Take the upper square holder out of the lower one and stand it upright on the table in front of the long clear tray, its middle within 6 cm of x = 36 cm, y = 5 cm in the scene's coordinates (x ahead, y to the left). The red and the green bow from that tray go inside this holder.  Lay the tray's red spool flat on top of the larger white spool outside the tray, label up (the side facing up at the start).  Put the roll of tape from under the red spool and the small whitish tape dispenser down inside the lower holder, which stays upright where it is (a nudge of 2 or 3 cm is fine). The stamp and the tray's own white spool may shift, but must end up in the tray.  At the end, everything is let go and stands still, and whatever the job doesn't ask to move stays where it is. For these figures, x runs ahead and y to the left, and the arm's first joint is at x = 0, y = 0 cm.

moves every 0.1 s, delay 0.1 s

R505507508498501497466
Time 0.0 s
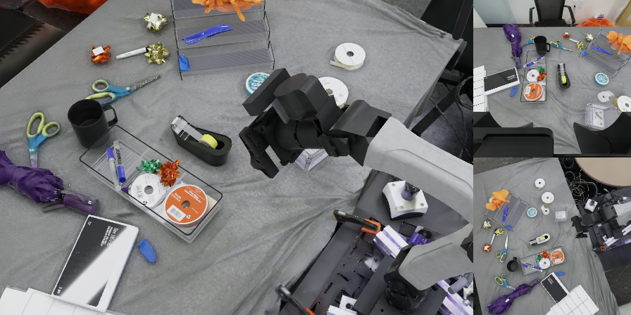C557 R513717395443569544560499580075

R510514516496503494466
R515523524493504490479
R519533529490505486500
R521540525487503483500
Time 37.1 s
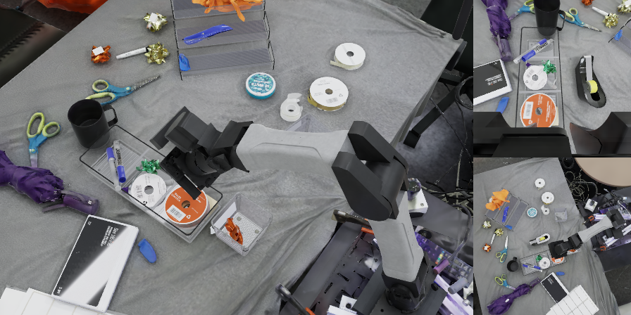C557 R479755401459583538561493579061

R462499526499497511500
R460502530499498512500
R464505528499498511500
R470506522500498509500
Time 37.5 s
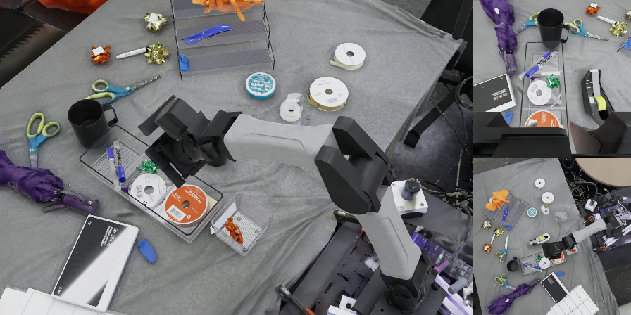C557 R468755408451580535560502580061

R475509518500498507500
R479510515501498505500
R479509516501499505500
R485507514502500504500
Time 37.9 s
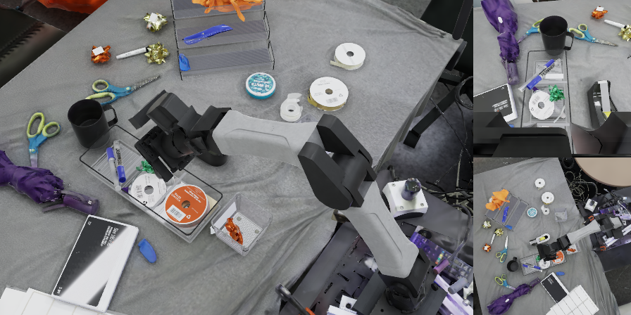C557 R461759412447578532558507581061

R488507513502500503500
R490506512502500503500
R490506513502500503500
R491507512502500502500
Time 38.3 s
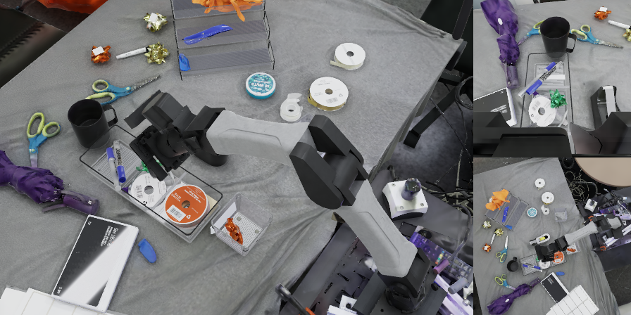C557 R458761413446578531558508581061

R492507511502500502500
R493507511503500502500
R493508510
R494506510503500502500
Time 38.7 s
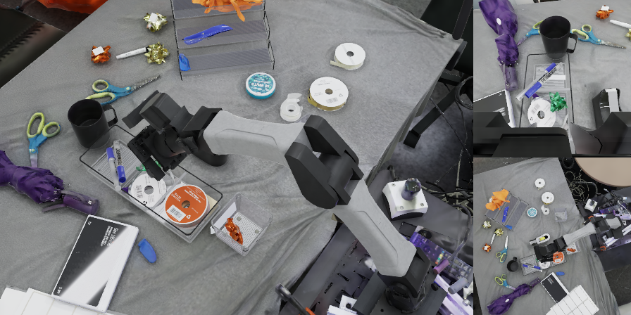C557 R457762414445578531558508581061

R494504510503501502500
R495502509503501502500
R495500509503500502500
R496500509503500502500
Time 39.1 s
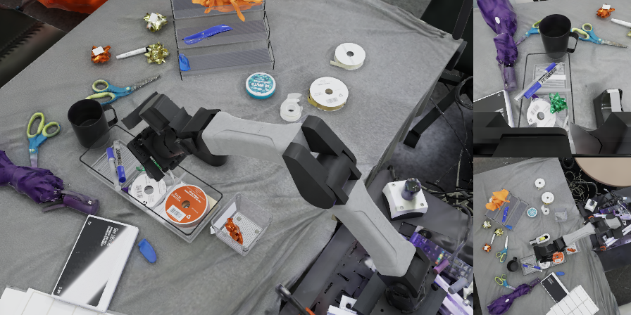C557 R456764415445578531558508581061

R497501509503500502500
R498502507
R499502506
R500503503
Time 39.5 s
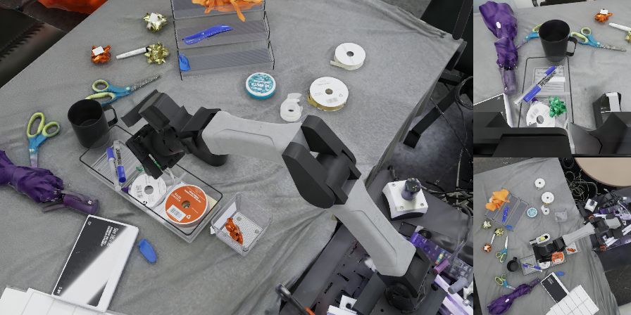C557 R455763416444576532558508581061

R501503501
R502502500
R502501500
R502501499
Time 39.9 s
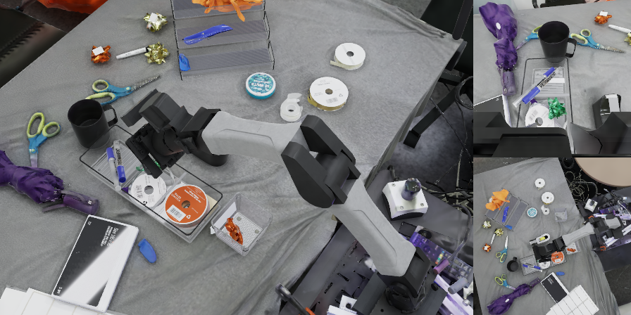C557 R455764417443575533558508581061

R502501499
R502501499
R502501499
R501501498
R501501498
R501501499
R501501499
R501501498
R501501499
R501501499
R501501499
R501501499
R501501499
R496508502499500499500
R492515505498500498500
R491514505
R490513506
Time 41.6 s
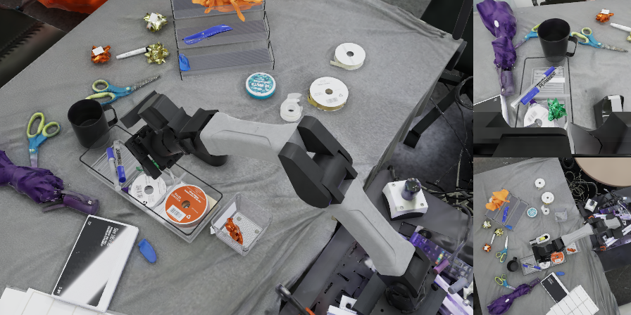C557 R453767418444576533558508581061

R492509505
R489504507
R491501506
R492502505
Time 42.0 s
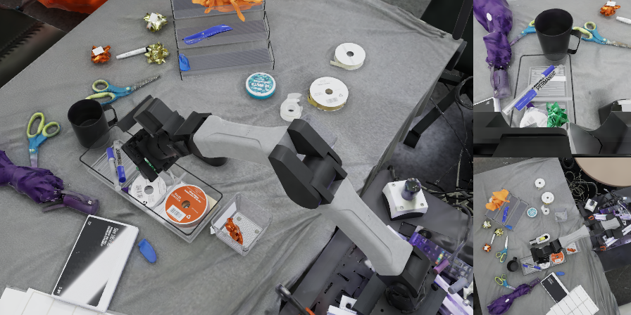C557 R451771419445577532558507581061

R493502504
R492503505
R493503504
R494503504
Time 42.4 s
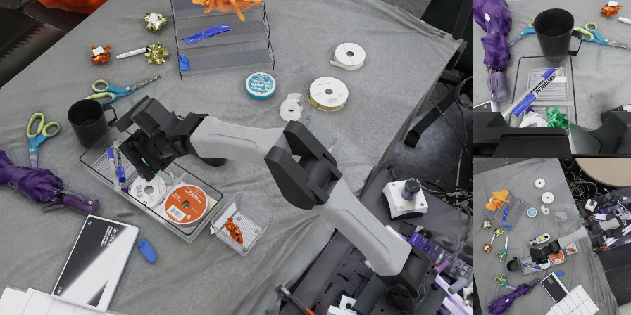C557 R449773420445577532558507581061

R494502503
R495500503
R497498502
R498497501
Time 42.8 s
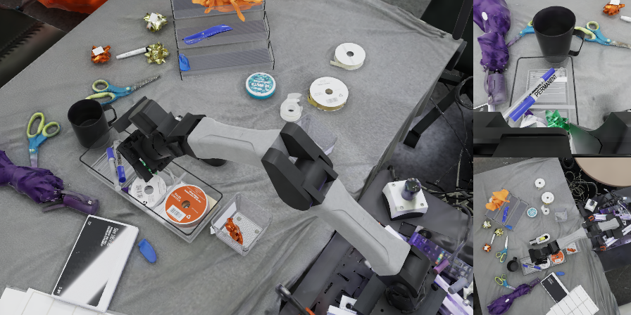C557 R448775421445577532558507581061

R498497501
R498497501
R498497501
R498497501
hold
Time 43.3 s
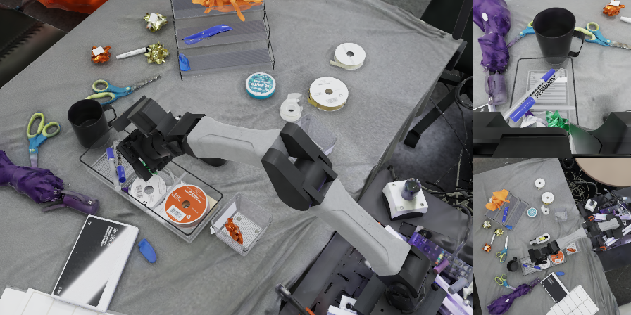C557 R448774421445577532558507581061

hold
R501502499
R501502500
hold
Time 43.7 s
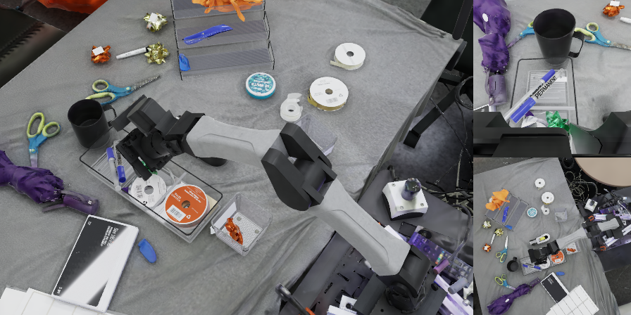C557 R448774421445577532558507581061

hold
hold
R500500500500500500495
R500499500500500500495
R500500500500500500490
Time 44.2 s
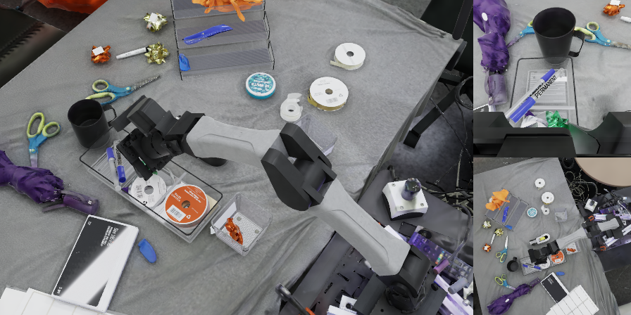C557 R448774421445577532558507581057

R500500500500500500490
R500499500500500500490
R500499500500500500490
R500500500500500500490
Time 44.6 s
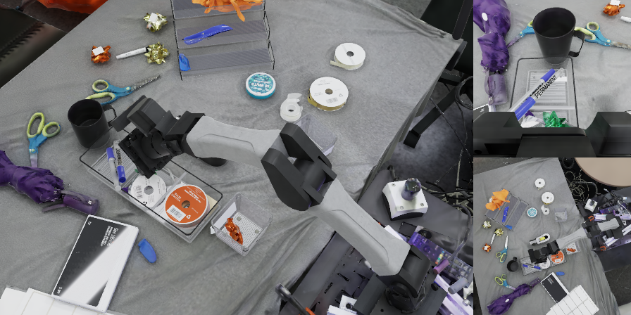C557 R448774421445577532558507581043

R500500500500500500490
R499500500500500500490
R499500500500500500490
R500500500500500500490
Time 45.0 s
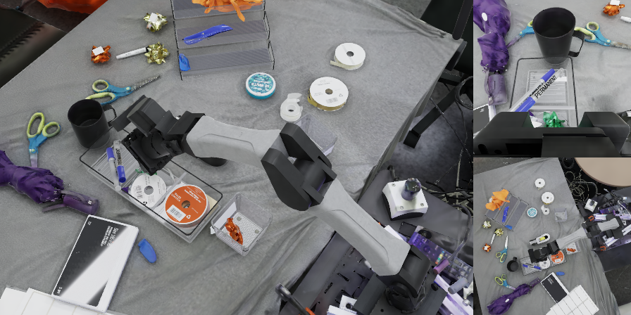C557 R448774421445577532558507581025

R500500500500500500495
R500500500500500500495
R500500500500500500495
R500500500500500500505
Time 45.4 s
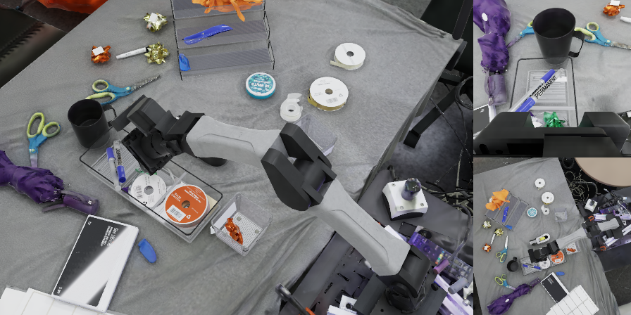C557 R448774421445577532558507581024

R500488500
R500476500
R501459499500503500500
R503446498500506501500
R510447494499513500500
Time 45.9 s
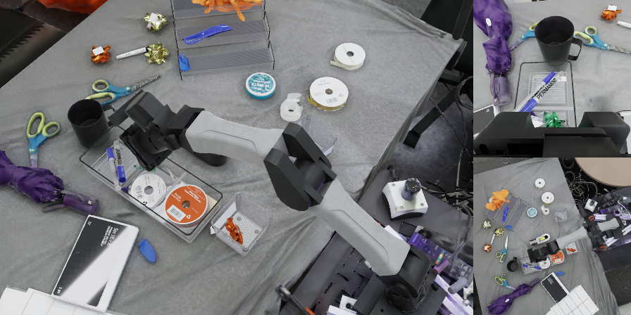C557 R447769422445578532558508581024

R517450491498520499500
R524451488497525498500
R524446486498527499500
R526447482500528500500
